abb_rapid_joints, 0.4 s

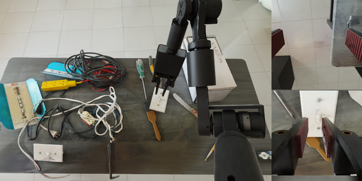R joints -53 64 109 -74 33 129 25, 513 -375 88, -21 7 -98, -28 -96 -1, 21. L joints 50 72 -95 -113 -48 142 -49, 371 461 143, -1 -1 -100, 0 -100 1, 86. Camera 174 -272 764, 45 0 -89, 1 -100 0
T_ROB_R: MoveAbsJ [-52.6,64.1,109.1,-73.9,33.4,128.9,24.7], vmax, fine, tool0;
T_ROB_R: g_MoveTo 21.0;
T_ROB_L: MoveAbsJ [50.3,72.5,-95.3,-112.7,-47.8,142.5,-49.5], vmax, fine, tool0;
T_ROB_L: g_MoveTo 85.6;

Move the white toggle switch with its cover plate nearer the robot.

T_ROB_R: MoveAbsJ [-55.5,64.7,109.1,-74.2,33.5,126.0,23.6], vmax, fine, tool0;
T_ROB_R: g_MoveTo 21.9;
